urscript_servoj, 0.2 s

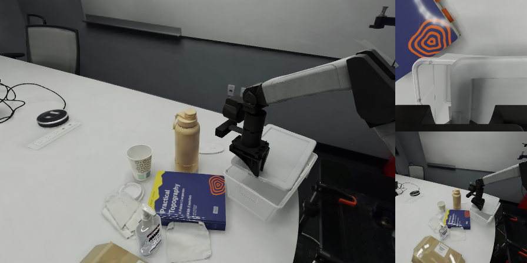R joints -21 138 106 -61 -1 -6, 374 -144 137, -4 4 -100, -26 -97 -3, 22. Camera 374 389 619, 30 -76 -57, -92 -40 4
servoj([-0.3659, 2.4014, 1.8525, -1.0674, -0.0239, -0.1044])
rq_move(180)

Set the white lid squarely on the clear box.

servoj([-0.3402, 2.3325, 1.8176, -1.0753, 0.0003, -0.0273])
rq_move(255)
